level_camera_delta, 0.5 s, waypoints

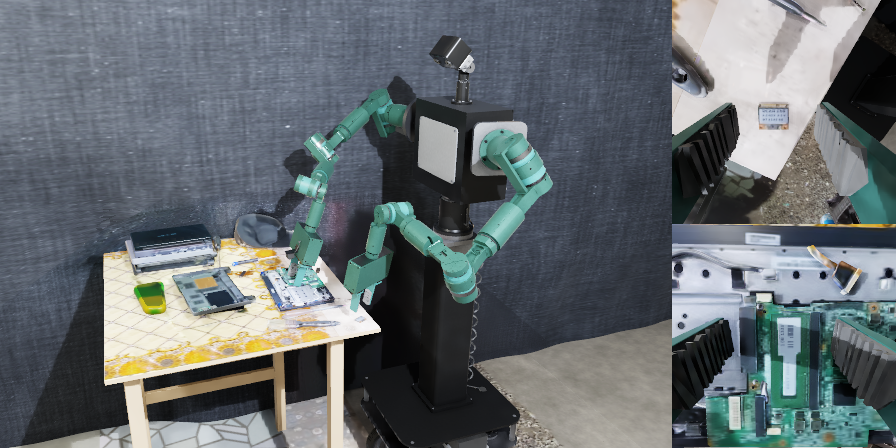R -134 829 1770, -31 95 -8, -34 -3 94, 67. L 72 816 1564, -17 97 16, 66 -1 75, 52. Camera 867, 0 34 94, 100 0 0

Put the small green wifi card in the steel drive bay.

R496429539500500500499 L500500500500500500498
